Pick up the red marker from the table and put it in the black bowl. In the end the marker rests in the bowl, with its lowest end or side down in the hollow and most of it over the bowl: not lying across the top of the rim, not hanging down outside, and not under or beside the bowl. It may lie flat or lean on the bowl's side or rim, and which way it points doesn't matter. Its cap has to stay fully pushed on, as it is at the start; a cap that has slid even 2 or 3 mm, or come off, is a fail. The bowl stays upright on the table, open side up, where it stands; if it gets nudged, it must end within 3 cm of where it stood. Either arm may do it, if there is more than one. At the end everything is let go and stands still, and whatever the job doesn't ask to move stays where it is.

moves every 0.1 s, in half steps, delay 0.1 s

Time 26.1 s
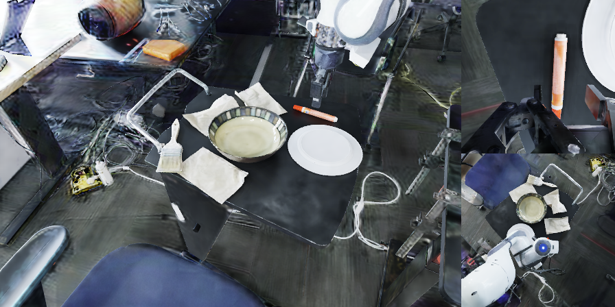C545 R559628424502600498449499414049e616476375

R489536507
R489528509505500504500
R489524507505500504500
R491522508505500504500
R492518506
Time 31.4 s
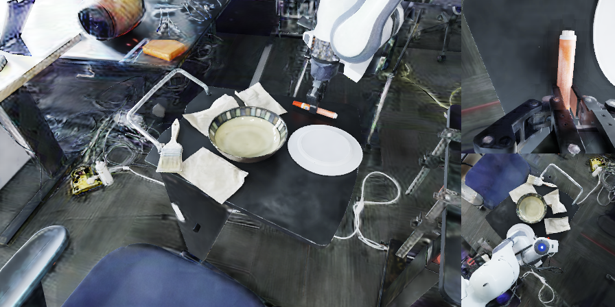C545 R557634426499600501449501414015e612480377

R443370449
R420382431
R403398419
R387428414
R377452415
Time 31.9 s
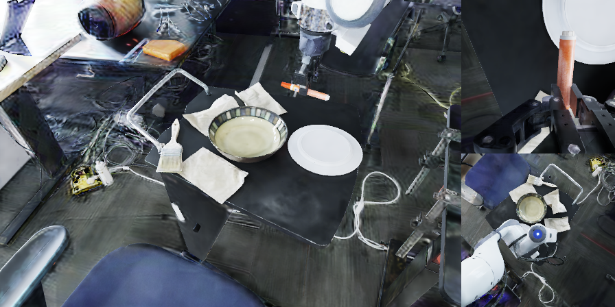C545 R543612416499600502449501414015e616470366

R366478420
R361498422
R366522432
R371542438
R392562456
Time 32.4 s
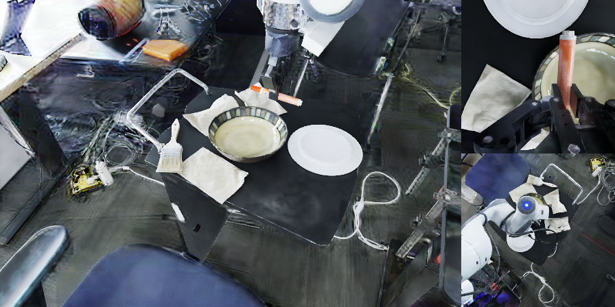C545 R519605397499600502449501414015e610472359

R410572468
R435570485
R454564498
R469546504
R475530506
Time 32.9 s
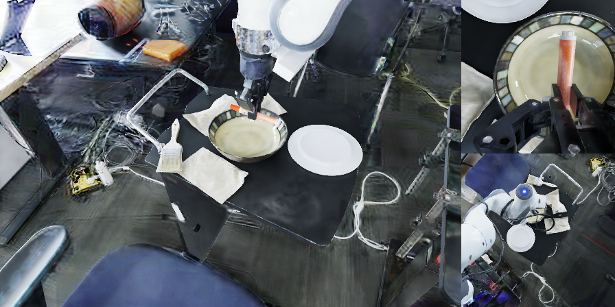C545 R510614392500600501449501414015e602479359

R479520506
R482514504
R484514503
R484516503
R487516502
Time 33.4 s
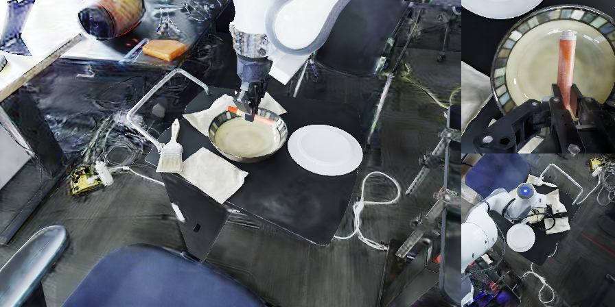C545 R509615393500600501449501414015e600481359

R489512501
R494508500
hold
hold
R504496501
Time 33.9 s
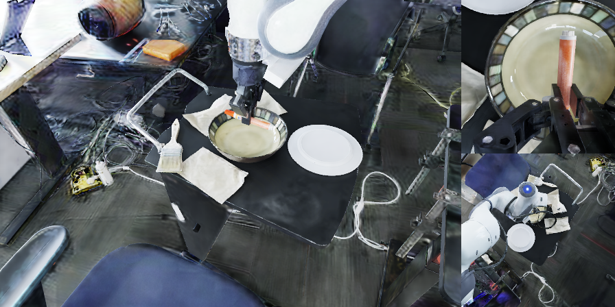C545 R507617393501600500449501414015e598484360

R504496499
R504496499
R505496497
R505496497
R505496497
R504496499
R504496499
R504496499
R504496499
R504496499
R505496497
R505498497
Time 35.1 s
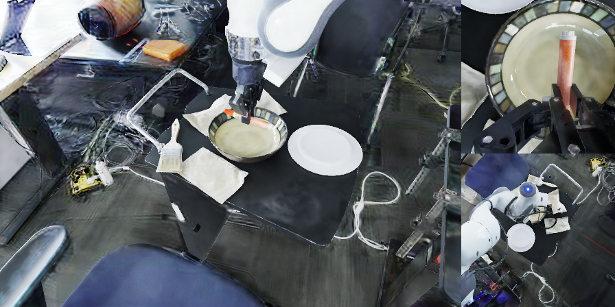C545 R507617393500600500449500414015e599484360

R505500497
hold
hold
hold
hold
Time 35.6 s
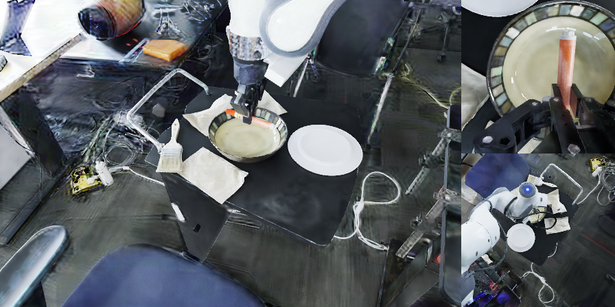C545 R508617393501600500449500414015e599483360

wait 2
R496518501
R494536498
R494554498
R490564499
R485566501
R482556503
R480548504
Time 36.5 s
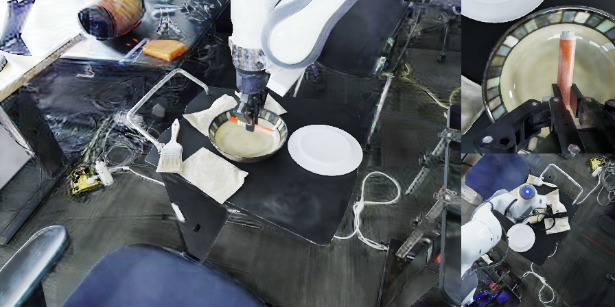C545 R510624391502600499449501414015e597486361

R477540505
R475536506
R475536506
R474532508
R474532508
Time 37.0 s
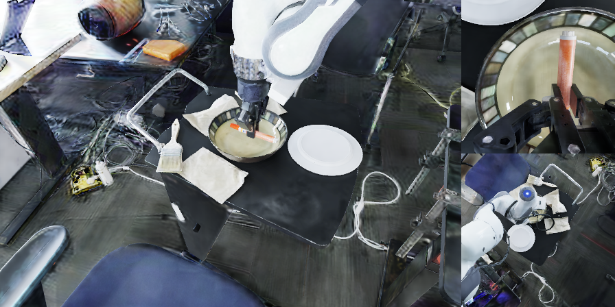C545 R510628391502600499449500414015e596488362

R474534508
R474532508
R474528508
R474524508
R474520508
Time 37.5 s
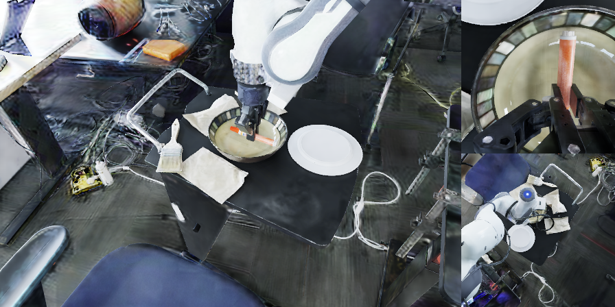C545 R510630391502600499449500414015e595490362

R474518508
R479518508
R484514503
R491510503
R497502503
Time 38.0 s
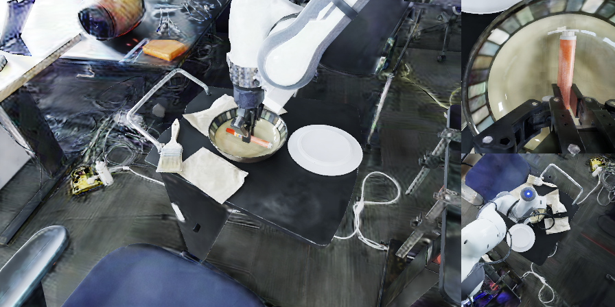C545 R507632392500600500449500414015e594492362

hold
R504494501
R504494499
R504496499
R505496497
R504496499
R505496497
R505496497
R505496497
R505496497
R507496498
R506496500
R507496498
R507498498
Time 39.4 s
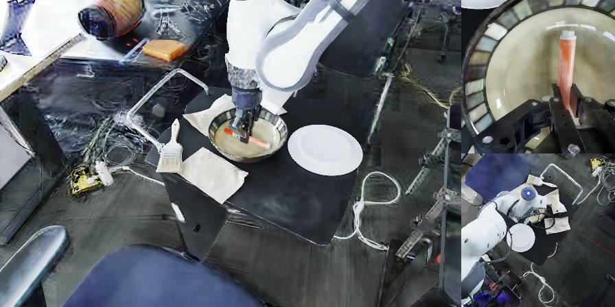C545 R506633392500600500449500414015e593493362

R505498497
hold
hold
hold
hold
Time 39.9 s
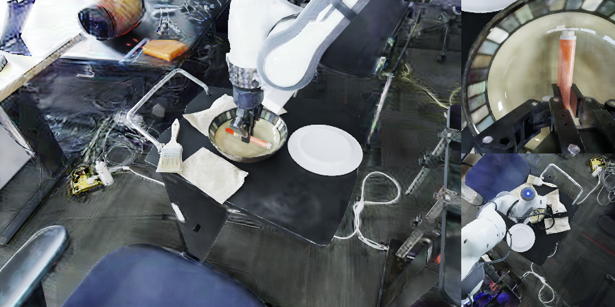C545 R507632392500600500449500414015e593492362

hold
R500500500500500500517
R500500500500500500517
R500500500500500500517
R500500500500500500508
hold
